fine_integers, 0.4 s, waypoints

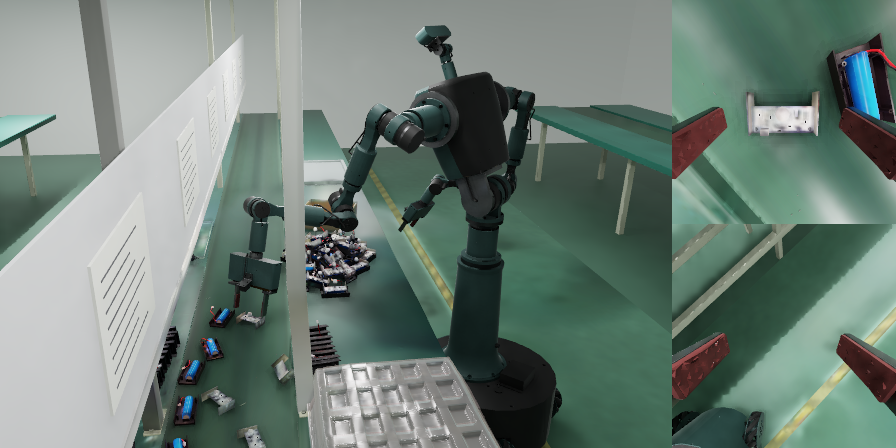R 578 -389 -100, 52 2 -86, -3 -100 -5, 86. L 404 751 31, -4 26 -96, 99 14 0, 86. Base. Camera -696 1775 822, 58 -74 -34, -79 -61 0
57758,-38937,-10024,-29916,667,-8297,8600,40376,75087,3081,-19150,-22150,-2577,8600,0,0,0

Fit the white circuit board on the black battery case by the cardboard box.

57758,-38937,-10024,-29914,649,-8304,8600,40191,74959,214,-19150,-22150,-2577,8600,0,0,-3
